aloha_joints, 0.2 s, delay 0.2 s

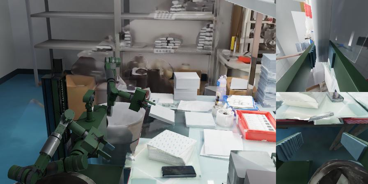R joints 104 27 -23 -124 121 97 59, 303 -430 38, 80 0 -60, -1 -100 -1, 86. L joints -88 78 25 -131 -90 62 -24, 484 154 66, 94 -1 -34, -34 2 -94, 22. Torso joints 155. Base. Camera 610 -1779 873, -11 93 -34, 99 12 0
[-1.544, 1.357, 0.438, -2.291, -1.570, 1.088, -0.419, 0.26, 1.819, 0.477, -0.409, -2.157, 2.111, 1.693, 1.030, 1.00, 0.155, 0.000, 0.000, 0.000]

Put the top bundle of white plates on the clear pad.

[-1.530, 1.359, 0.431, -2.297, -1.553, 1.100, -0.447, 0.00, 1.819, 0.477, -0.409, -2.157, 2.111, 1.693, 1.030, 1.00, 0.155, 0.000, 0.000, 0.000]
